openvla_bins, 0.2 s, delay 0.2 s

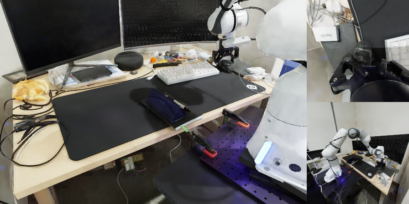R 408 -204 1147, 13 83 54, -97 21 -9, 82. Camera 443, 1 -85 -52

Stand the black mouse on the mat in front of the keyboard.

122 115 108 128 128 128 120
